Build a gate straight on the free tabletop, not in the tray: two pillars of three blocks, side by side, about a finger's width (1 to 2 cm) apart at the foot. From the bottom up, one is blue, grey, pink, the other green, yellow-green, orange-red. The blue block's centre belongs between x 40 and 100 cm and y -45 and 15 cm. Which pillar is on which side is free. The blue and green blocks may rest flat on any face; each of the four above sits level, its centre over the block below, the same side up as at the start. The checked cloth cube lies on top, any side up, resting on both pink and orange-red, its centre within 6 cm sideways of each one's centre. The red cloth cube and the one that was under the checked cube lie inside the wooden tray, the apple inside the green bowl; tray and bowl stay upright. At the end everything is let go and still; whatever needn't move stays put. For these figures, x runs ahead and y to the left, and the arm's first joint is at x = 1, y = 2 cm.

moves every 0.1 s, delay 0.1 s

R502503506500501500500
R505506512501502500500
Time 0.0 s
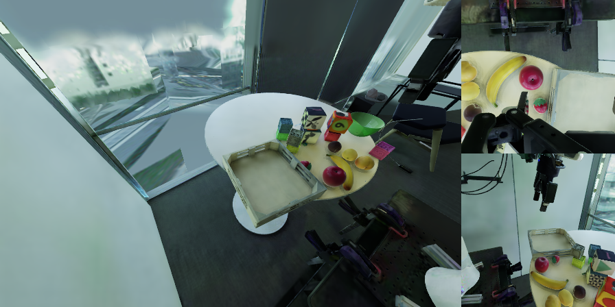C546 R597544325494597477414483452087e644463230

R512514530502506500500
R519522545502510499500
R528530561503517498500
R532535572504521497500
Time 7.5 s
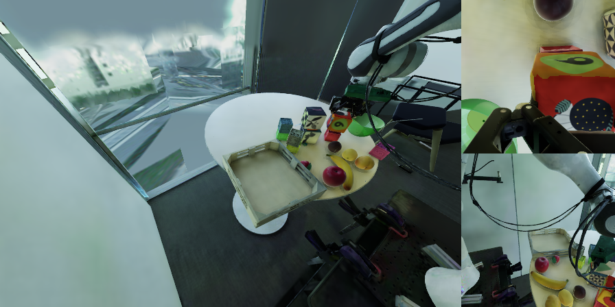C546 R629604403500600501409499542067e621482296

R502427497
R504412495
R494410488498499497490
R483414482498498497490
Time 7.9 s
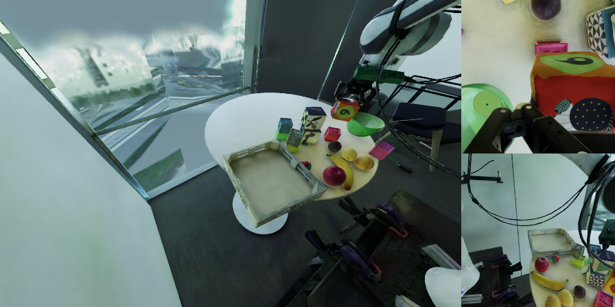C546 R628586404497600501409497541067e623477290

R461439470498495496490
R444462461498492496490
R433487453498490496490
R428503448498488496490
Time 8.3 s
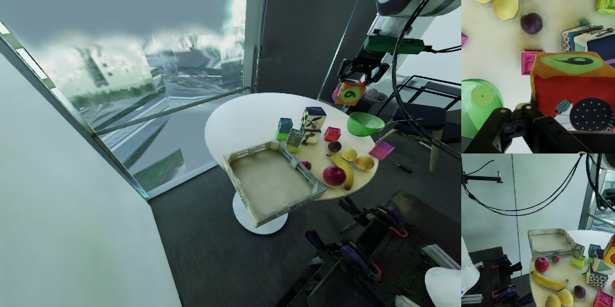C546 R615567398497600501406496533067e623471280

R429511445499486496490
R432512448500485496490
R433511449501484496490
R434510451502484497490
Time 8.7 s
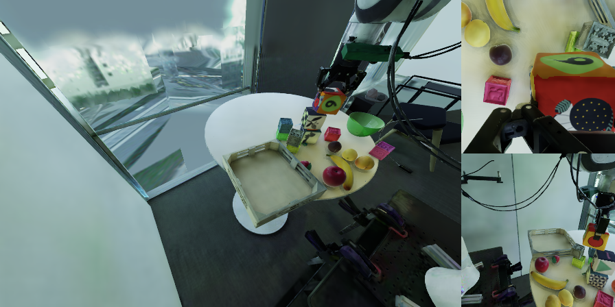C546 R589570384497600498401498516067e620468273

R434509452502483497490
R434509453502483497490
R434509454502483497490
R433509456503483497490
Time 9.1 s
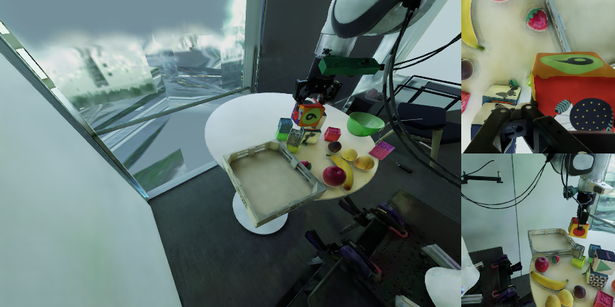C546 R565574370498600498400498496067e617468269

R433509458503483498490
R432510459503484498490
R432515462502485497490
R431519464502486497490
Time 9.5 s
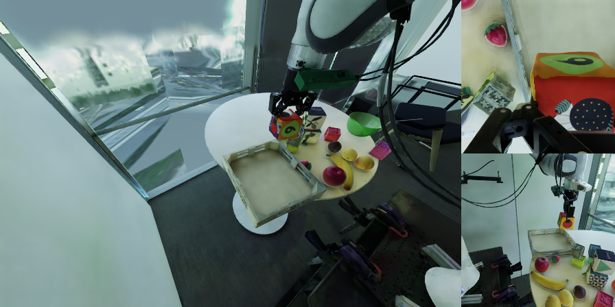C546 R541577355497600498403497477067e612468267

R436535471502488497490
R440548478503489497490
R459567490503494497490
R475579499502497496490
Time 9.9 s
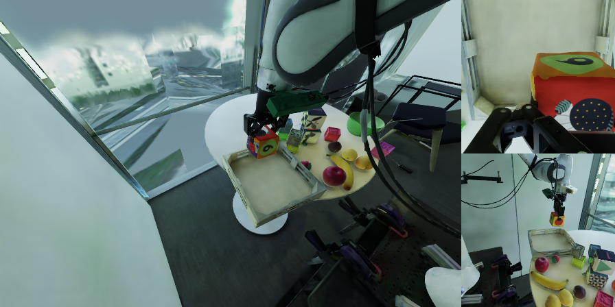C546 R521586343497600498407496463067e604471269

R489579507502500496490
R497574511502501497490
R499555511503501497490
R499537509503501498490
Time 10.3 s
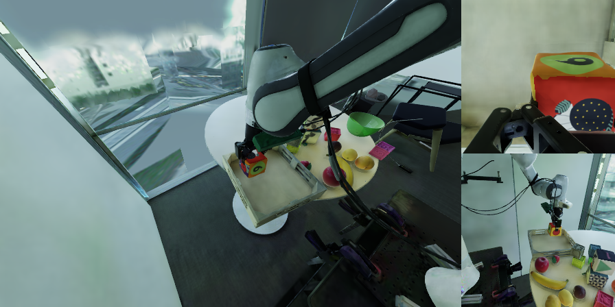C546 R517610341498600497408497461067e595479276

R499520508503501498490
R498510508502501498490
R499503507502501498490
R499501507502501498490
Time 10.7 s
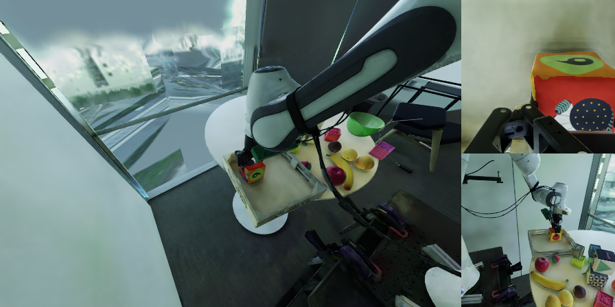C546 R517618342498600498408497461067e591483279

R499500507502501498490
R499500507502501498490
R499501506502501498490
R500501506502501498490
R501501504
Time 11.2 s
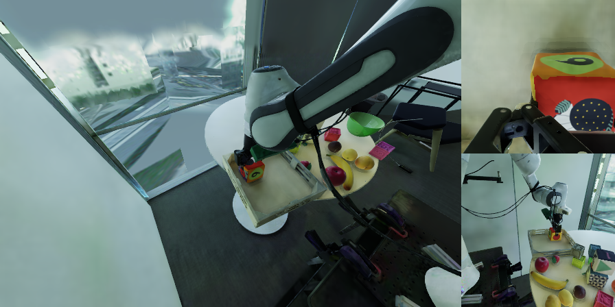C546 R517617343498600499408498461067e591483279

R501501502
hold
hold
hold
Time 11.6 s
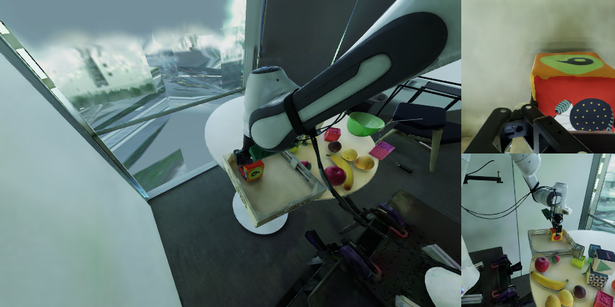C546 R517618344499600500408499461067e590484279

hold
hold
hold
R501500499500500499520
R501499499500500499520
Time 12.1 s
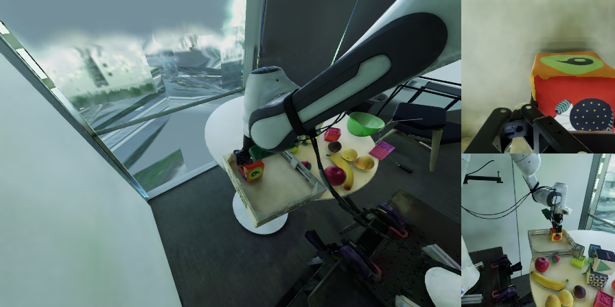C546 R517618343500600500408500461067e590484279

R501499500500500500520
R500499500500500500514
hold
hold
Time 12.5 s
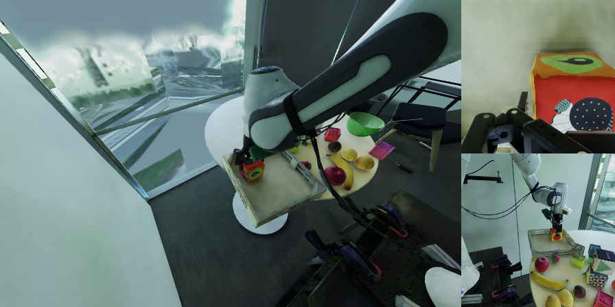C546 R517618343500600500408500461087e590484279

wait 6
R500495500
R500489500
R500483500
R501478499
R503475500
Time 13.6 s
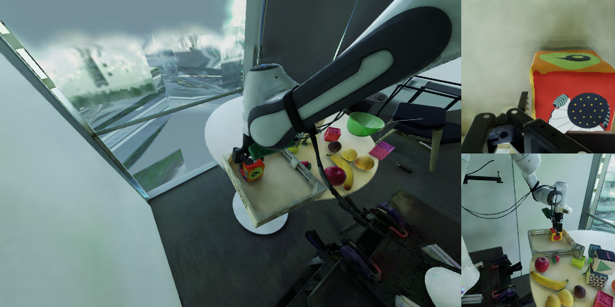C546 R517616344500600500408500461087e591483279

R504474501
R510474509499497500500
R515474517498494500500
R527474536496485498500
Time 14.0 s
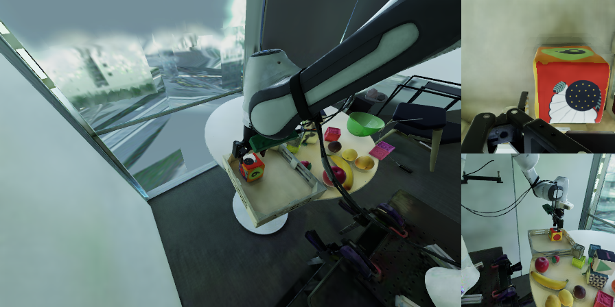C546 R517609345501600500408501461087e593481277

R537473552493477497500
R545475567491468495500
R547478575490461494500
R544484578489457492500
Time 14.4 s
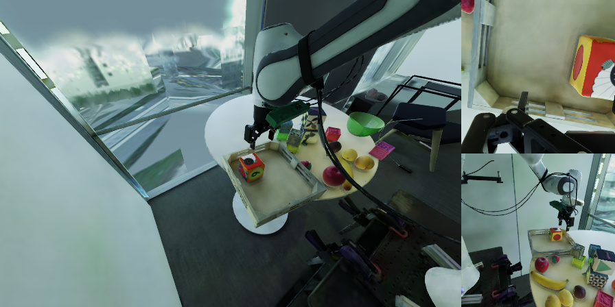C546 R530599358507600494418502442087e597481281

R540489577489454491500
R537493579490454490500
R536494581491454489500
R536501578493459490500
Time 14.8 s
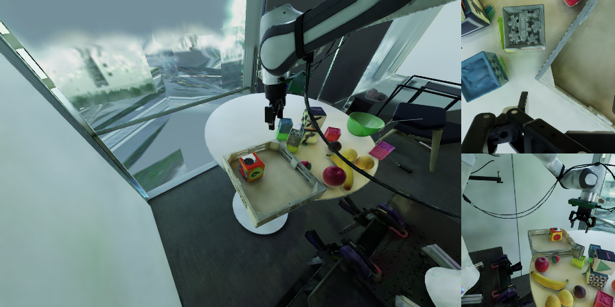C546 R547592380522597491451503413087e598488292

R536508574494464492500
R526518554496474495500
R517524537497482497500
R506520520497489499500
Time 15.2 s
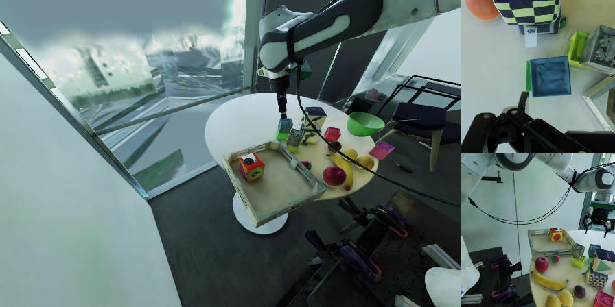C546 R559592398534594495480502402087e596499301

R498514511498492501500
R495507507499494502500
R495504506499495502500
R495503505499496502500
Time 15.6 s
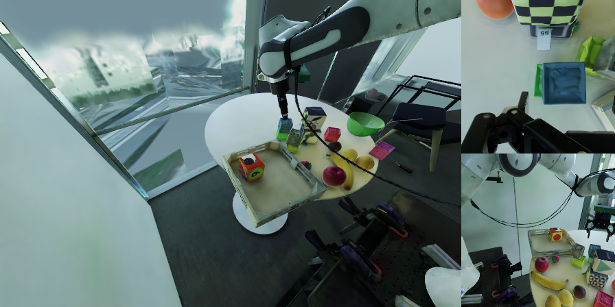C546 R561596401536593495485501401087e596503304

R495504505499496502500
R496505504499497502500
R497506503
R497505502
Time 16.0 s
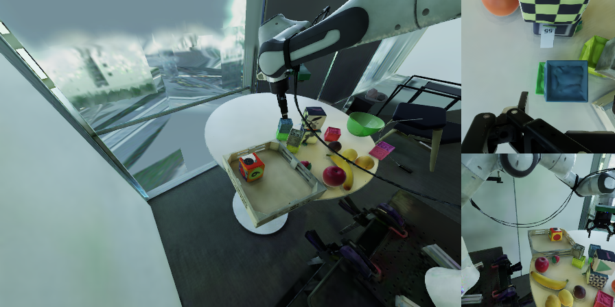C546 R560596402535593496488500401087e596503304

R498503502
R498501502
hold
hold
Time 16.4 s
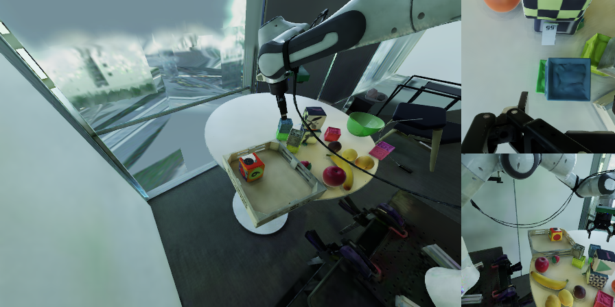C546 R560597402535594496489500401087e596504305

hold
hold
R500500498
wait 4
R503506495500501500485
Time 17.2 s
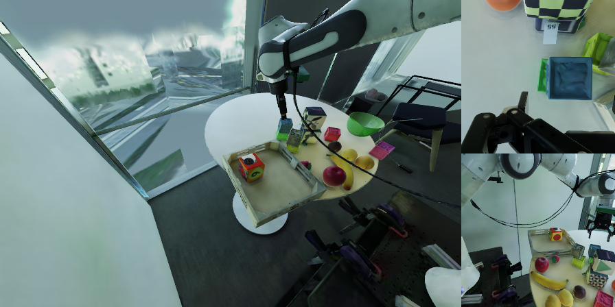C546 R560597402534594496489500401087e596504305

R507511493500501500485
R511522492500501500487
R515529491
R516529492
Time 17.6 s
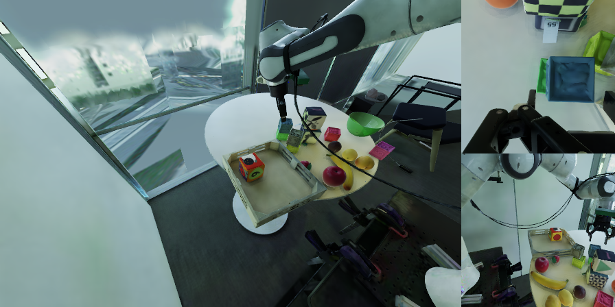C546 R560601402533594496489500401072e596504305

R515526493
R513521494
R511518495
R508511496
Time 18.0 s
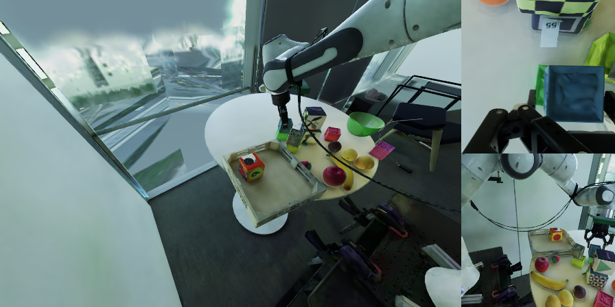C546 R564609401533594495490499401072e597504306

R506506497
R505502498
R504500499501502499500
R504500499501502498500
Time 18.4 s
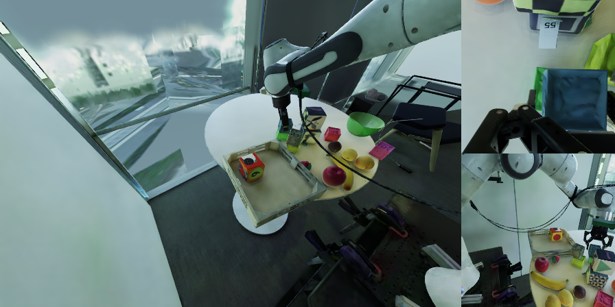C546 R565611400533594495490499401072e597504306

R504500499
R503499499
R502499499
R501499499
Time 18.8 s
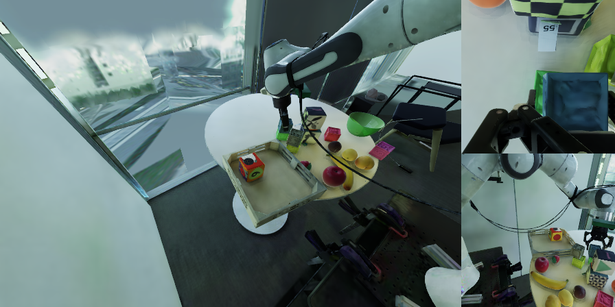C546 R565611400533594495488499401072e597504306

R501498499
R501498499
R501498499
R501498499
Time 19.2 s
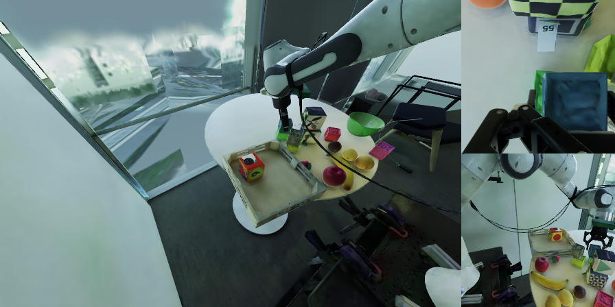C546 R565611400534594495488499401072e597504306

R501498499
R501498499
hold
hold
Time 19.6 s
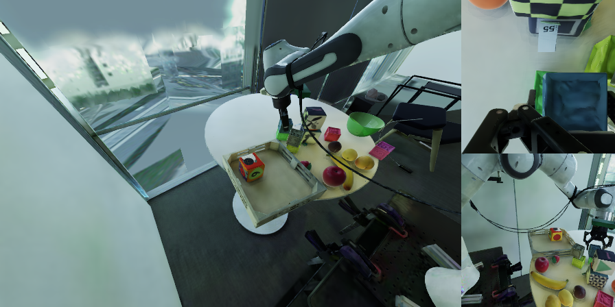C546 R565611400534594496488500401072e597504305

hold
hold
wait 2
R500500500500500500460
R500500500500500500460
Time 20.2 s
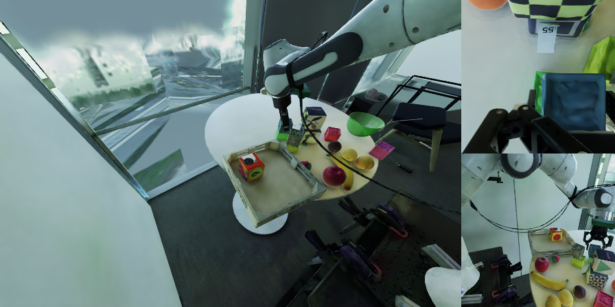C546 R566611400534594496488500401070e597504305

R500500500500500500460
R500500500500500500460
R500501500500500500460
R500502500500500500460
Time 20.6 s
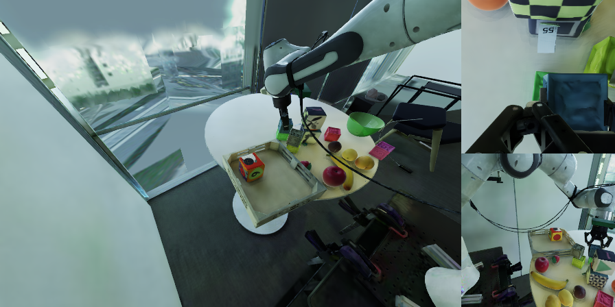C546 R566611400534594496488500401050e597504305

R500501500500500500460
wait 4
R500496500
R500491500
R500483500
R500476500
R494467501500498500490
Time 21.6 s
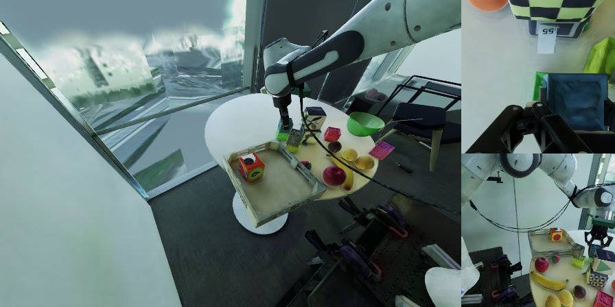C546 R566609400534594496488500401050e597503305

R489461502500496501490
R472462506499486501490
R457465510499476501490
R450481512499471500490
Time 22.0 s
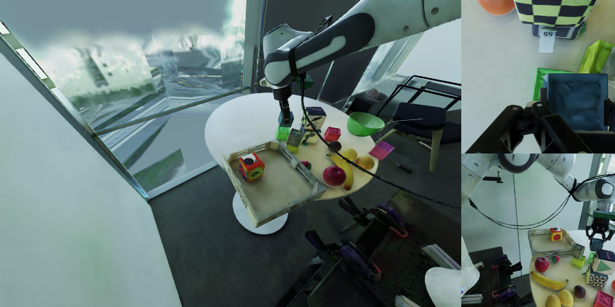C546 R562600400534594499493501400050e597500303

R450497512499470500490
R461522512498473499490
R471542515498476500490
R482552517499483501490
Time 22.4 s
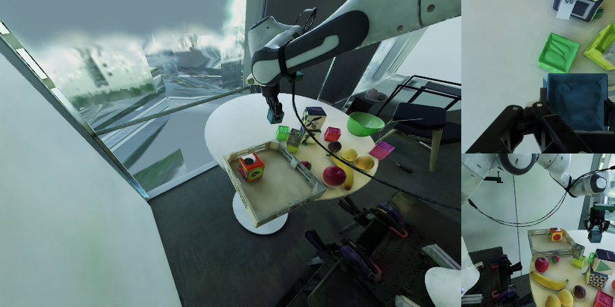C546 R549598400534594507520500402050e593502302

R489553516499489501490
R493548514500494502490
R494543513500496502490
R494535513500497502490
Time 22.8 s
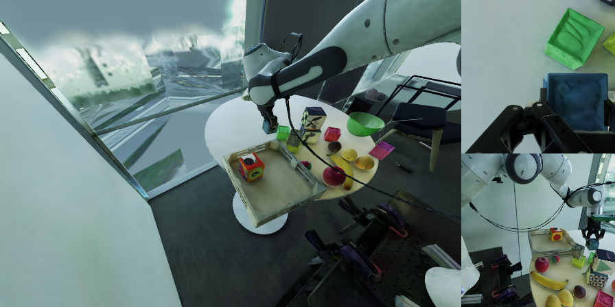C546 R547613401534594509529499404050e591509304

R495529514501497502490
R494523514501498502490
R494518514
R494512513
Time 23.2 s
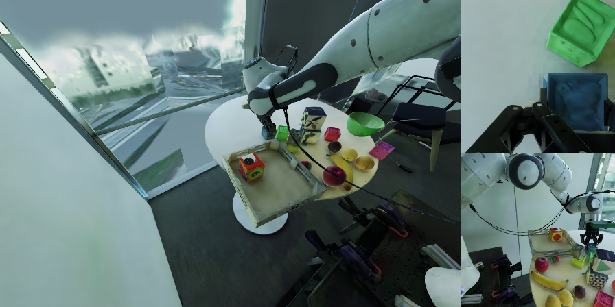C546 R547622401534594509530498405050e590513306

R494507513
R494504513
R495502513
R495502513
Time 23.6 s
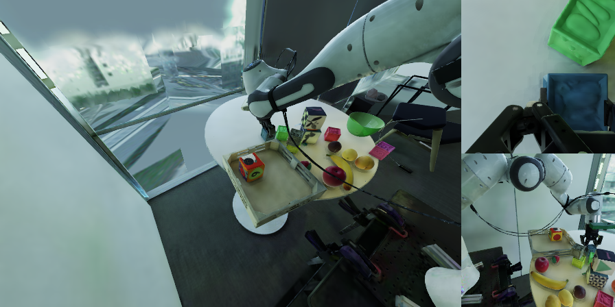C546 R547623401534594509531498405050e590514306

R496503511
R497503508
R498502505
R498501502
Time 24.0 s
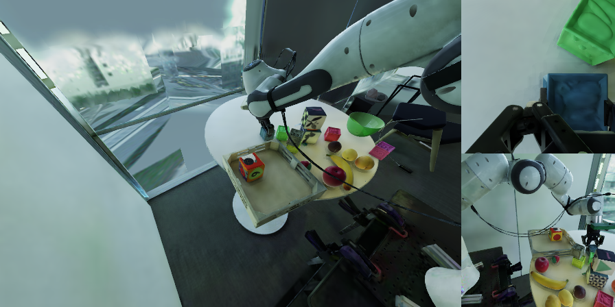C546 R546624404533594511531500405050e589516307

hold
R499498498
R500498497
R500499497
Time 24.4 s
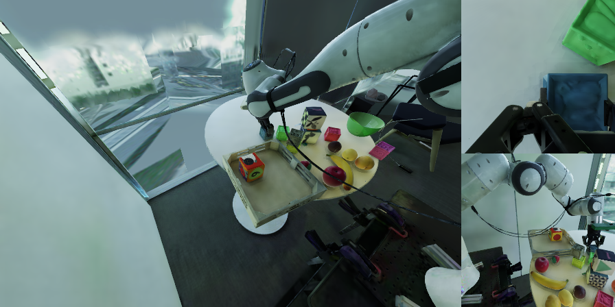C546 R546624405532594511532500405050e589518307

R500499497
R500499497
R500499497
R500499497
R500499497
R500499497499500500530
R500499497499500500530
R501499497499500500530
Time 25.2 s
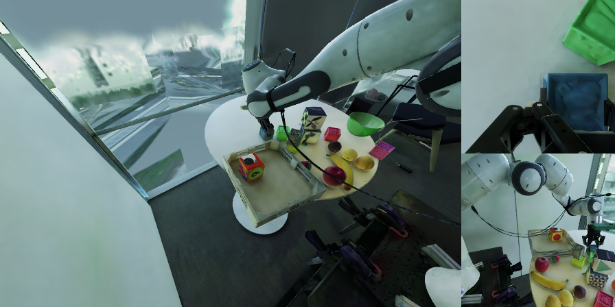C546 R546624405532594511532500405054e589518307

R501499497499500500522
R501499498500500500513
R502499498
R502499498
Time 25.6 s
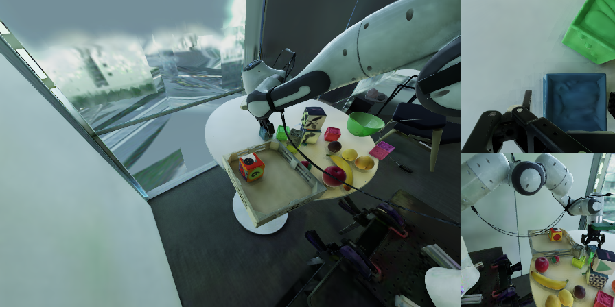C546 R545624405532594511532500405080e589518307

R502499498
R502499498
hold
hold
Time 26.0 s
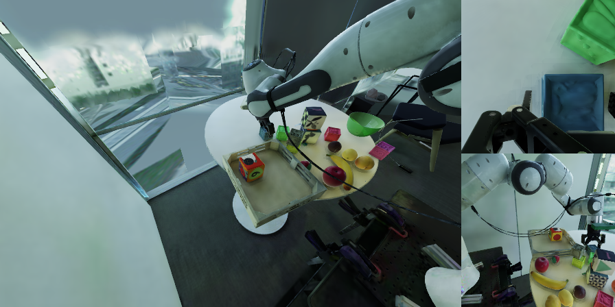C546 R546624405532594511532500405080e589517307

hold
hold
R499495502
R499489502
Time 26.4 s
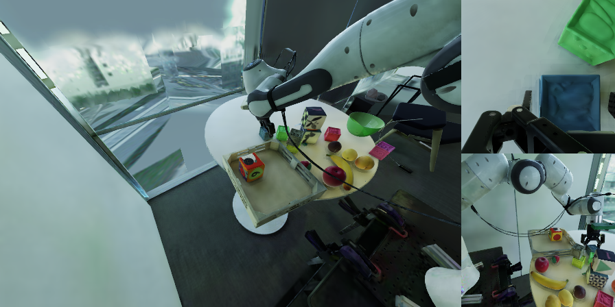C546 R546624404532594510532499405080e590516307

R499480502
R500473501
R503467499499504500500
R506465498499508499500
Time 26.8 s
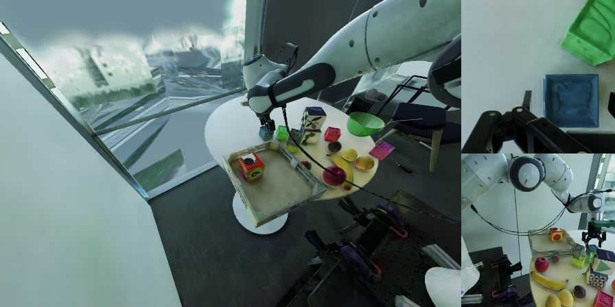C546 R545619405532594512532501405080e590514306

R514468497498517499500
R520473499499524500500
R531486502500534500500
R538498504501540500500
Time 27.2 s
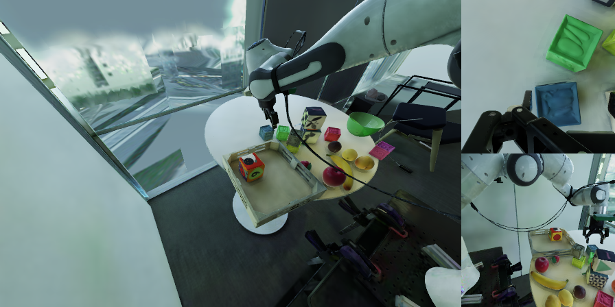C546 R550609403533594505517499401080e592510305

R535505505501534499500
R528507505501526499500
R514506504501516499500
R504506502501510499500
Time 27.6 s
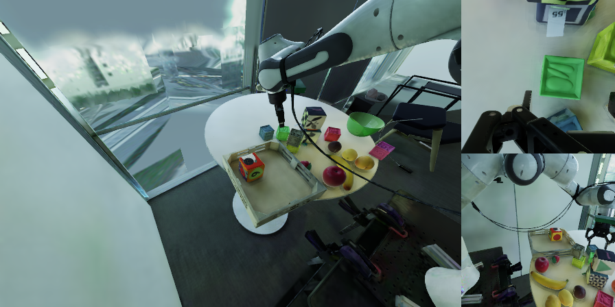C546 R561608404533594495486499401080e595509307

R498506501500506499500
R497505501500504499500
R497505502500503499500
R497505503
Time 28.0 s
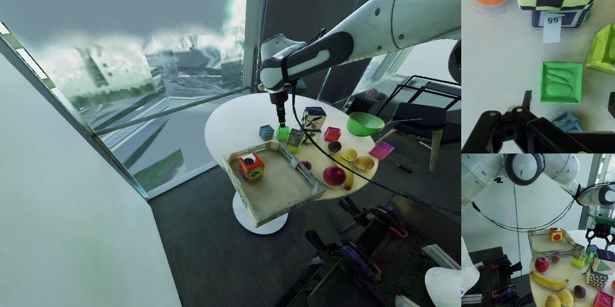C546 R562609403532594493482499402080e596509308

R497504504
R496503504
R497501504
R498500504
